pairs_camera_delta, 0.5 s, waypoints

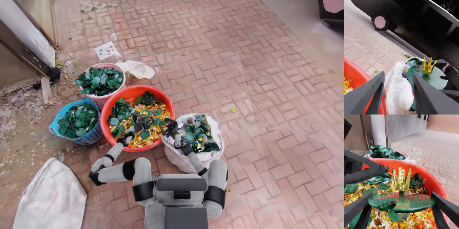R -53 56 1241, -62 -66 42, 77 -60 20, 76. L -139 31 1254, 84 -53 14, 40 40 -83, 37. Camera 1755, 1 -47 -88

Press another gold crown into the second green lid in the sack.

R: position x=+1 y=+0 z=+2 rotation rx=+0.2 ry=-0.3 rz=+0.2 grip=-9 | L: position x=-7 y=-8 z=+10 rotation rx=+0.9 ry=-0.5 rz=+0.1 grip=+1
